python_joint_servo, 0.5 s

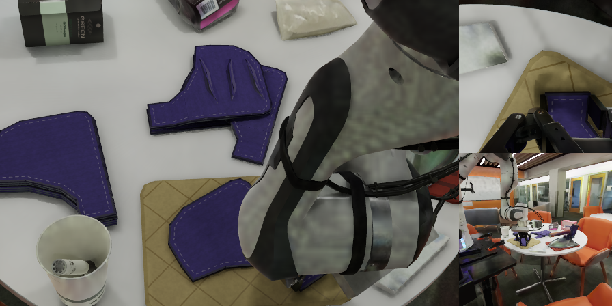R joints -2 40 0 -140 -5 180 -32, 438 -4 16, 0 0 -100, -56 83 0, 49. Camera -14 191 871, 60 -9 -79, -5 -100 8
arm.servo_j([-0.038, 0.695, 0.007, -2.440, -0.089, 3.139, -0.554])
arm.gripper.move(0.049)

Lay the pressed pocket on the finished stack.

arm.servo_j([-0.044, 0.485, 0.035, -2.496, -0.079, 2.984, -0.545])
arm.gripper.move(0.009)
